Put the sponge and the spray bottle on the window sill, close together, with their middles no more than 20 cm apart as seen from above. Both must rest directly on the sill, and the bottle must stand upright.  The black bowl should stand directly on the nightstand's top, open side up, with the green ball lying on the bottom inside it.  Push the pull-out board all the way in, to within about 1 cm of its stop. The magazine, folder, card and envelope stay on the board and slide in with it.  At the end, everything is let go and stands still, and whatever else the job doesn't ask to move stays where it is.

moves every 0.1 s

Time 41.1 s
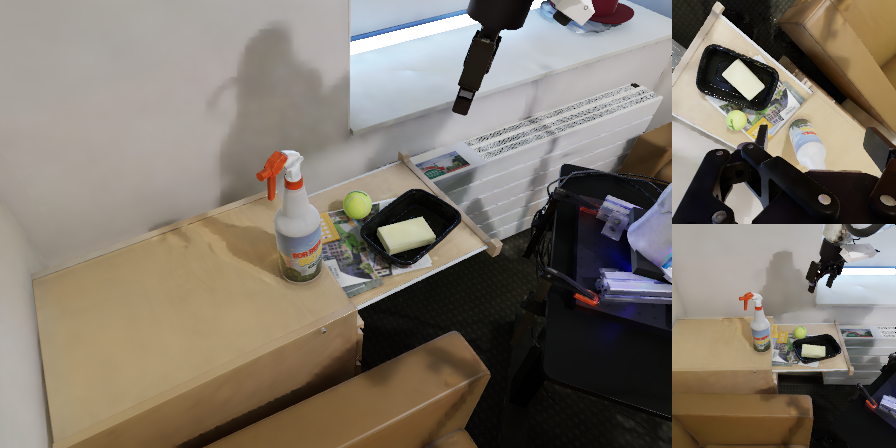C546 R549595401483598489463484408090e677507392

R490500500501494499500
R481499500501488499500
R461498500502477497494
R445497501503469496494
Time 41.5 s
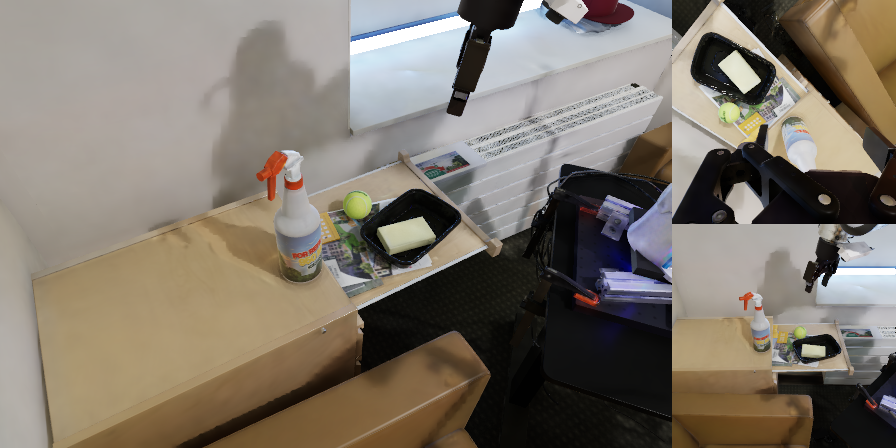C546 R544595400484598488476485404086e671506393

R432498503504462494491
R424499504505458493500
R420500505506455493491
R418500505507454494495
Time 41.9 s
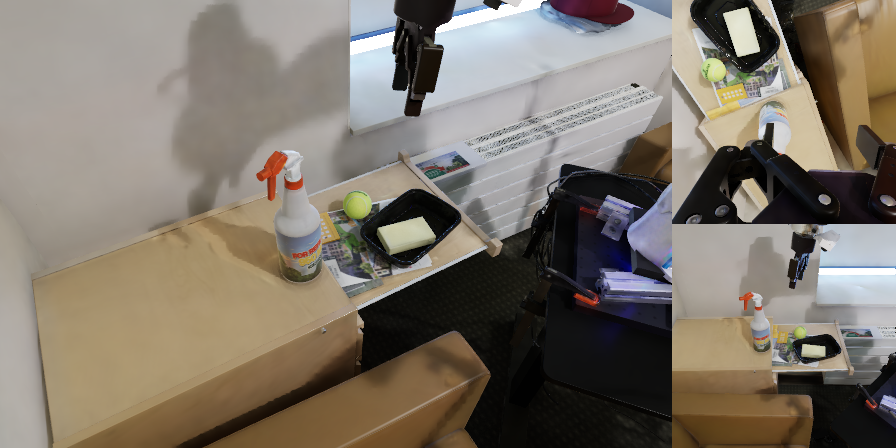C546 R525594400492599489516490402077e649506398

R418499505508454495492
R418498505508454495500
R418501504508454496492
R417504504508454497495
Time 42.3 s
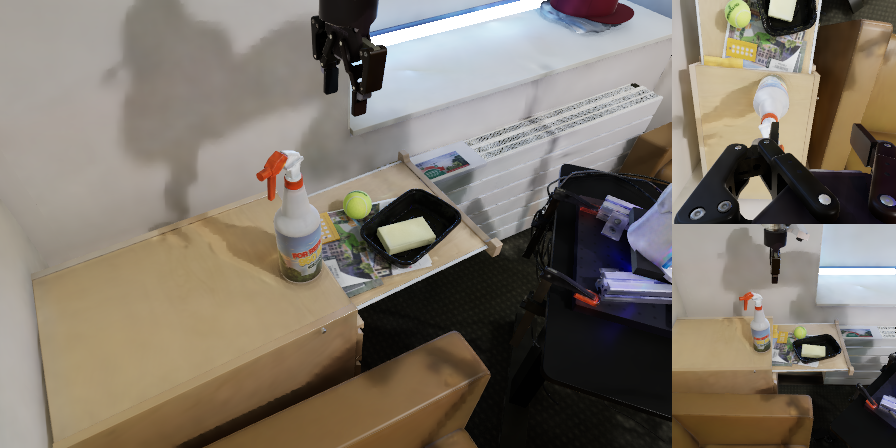C546 R503594400498600494558497418068e625514401

R425517504507459498494
R432530504506464498500
R453535504504476498500
R471534504503486498500
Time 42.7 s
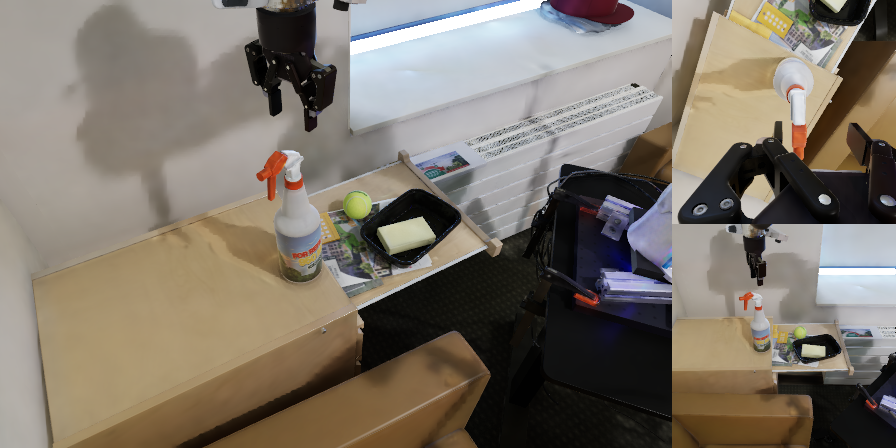C546 R487603400500600498581499441065e608525402

R486520504502493499500
R492507504502496500500
R494497503501497501500
R494495503501498501500
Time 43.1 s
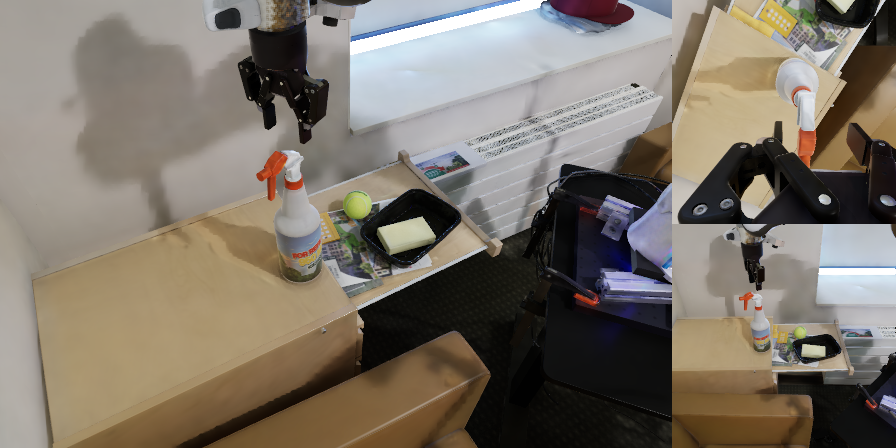C546 R485607401501600499582499443065e604529402

R496497503
R497499503
R498500503
R498501502
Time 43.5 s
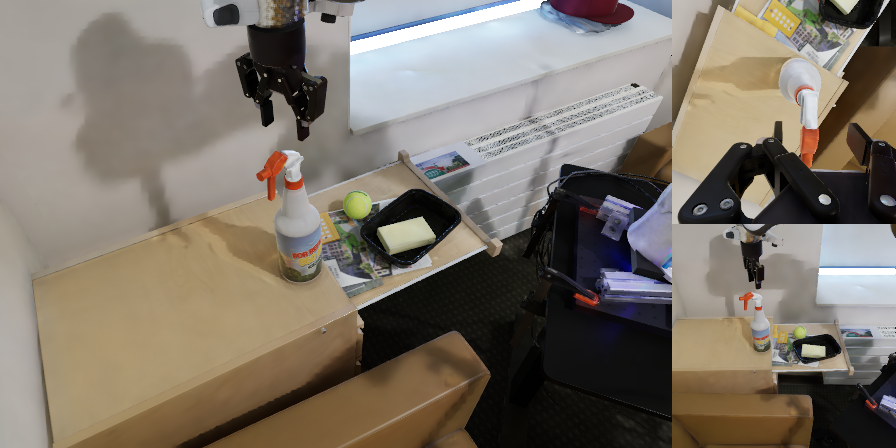C546 R484606401500600499583500444065e604529402

hold
hold
hold
hold
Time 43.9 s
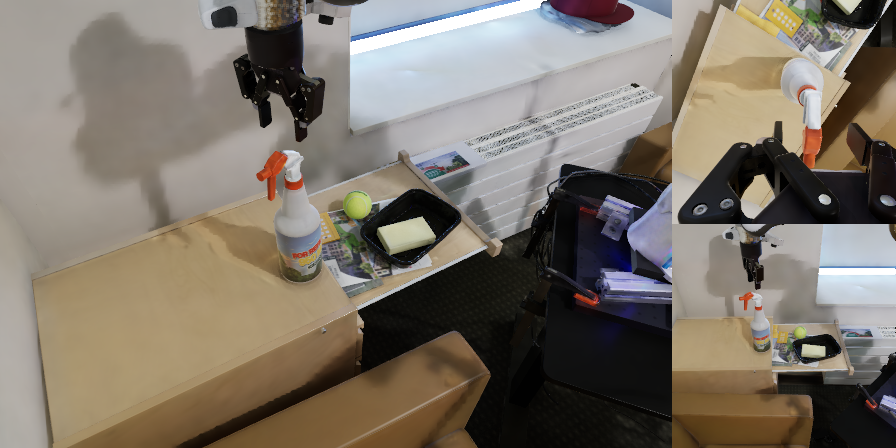C546 R483606401500600500583500445065e603529402

R502499500
R502499500
hold
hold
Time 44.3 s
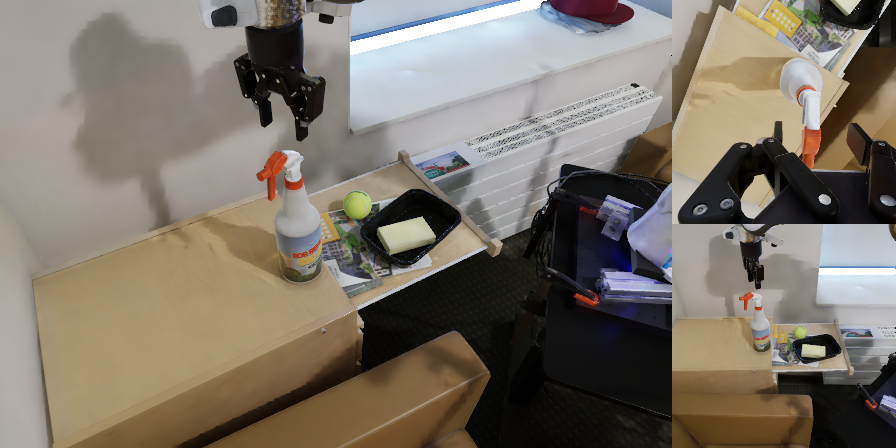C546 R484606401500600500583499445065e603529402

hold
R503512499500498500500
R505524498
R505543498
R503558499
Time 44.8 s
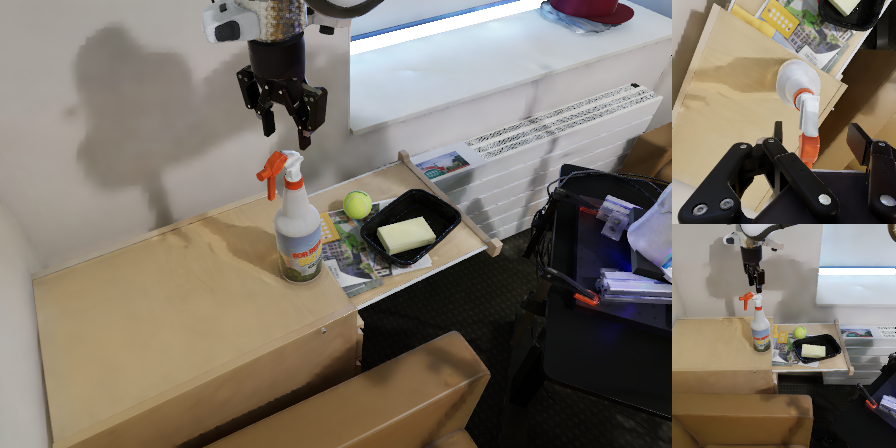C546 R484612401502600499584498446065e603530402

R502555500
R501547500
R501527501
R501512501501499503500
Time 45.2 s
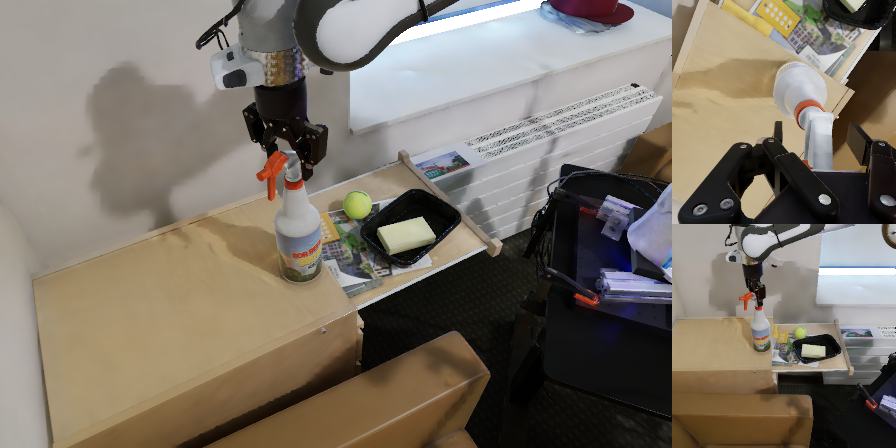C546 R485626401503600499584497446065e600533403

R501503501501499503500
R501500501501500503500
hold
hold
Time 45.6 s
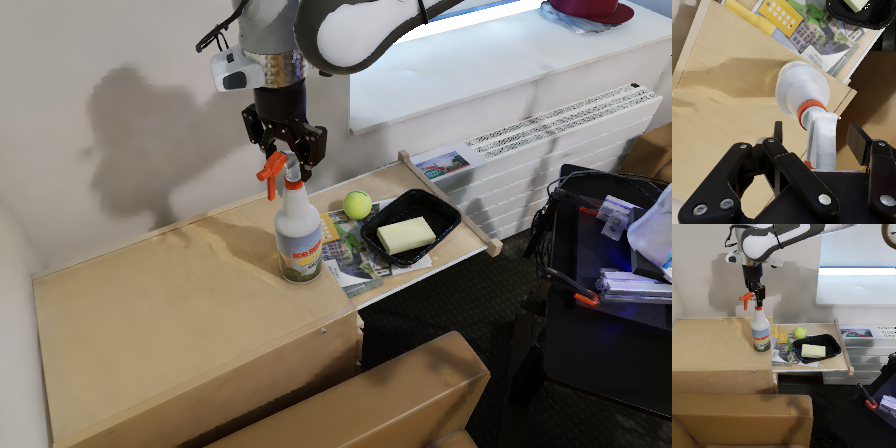C546 R484626401502600500585498447065e600533403

R503500500
R505500501
R504499501
R503499501
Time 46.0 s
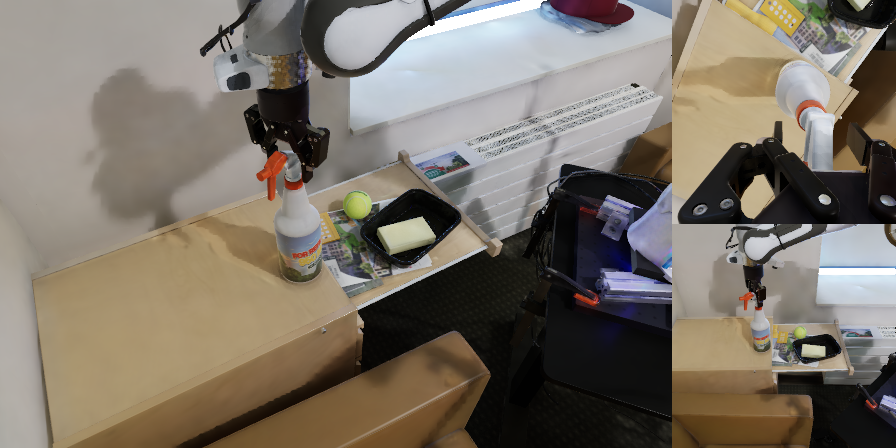C546 R485626401500600500585500447065e601531403

R501499501
hold
hold
hold
